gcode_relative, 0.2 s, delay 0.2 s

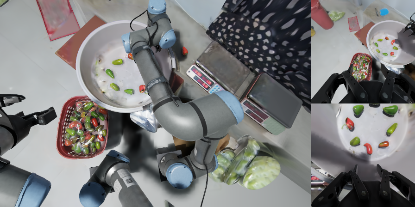R 733 -202 182, 0 0 -100, 77 63 0, 65. L 370 273 473, 48 4 -87, 2 -100 -4, 87. Camera 251 -68 987, 16 -11 -98, -17 -98 8

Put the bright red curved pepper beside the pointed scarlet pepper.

T1 G91 G1 X-2.2 Y11.6 Z-36.0 A0.1 B-0.1 C3.6 S64.1
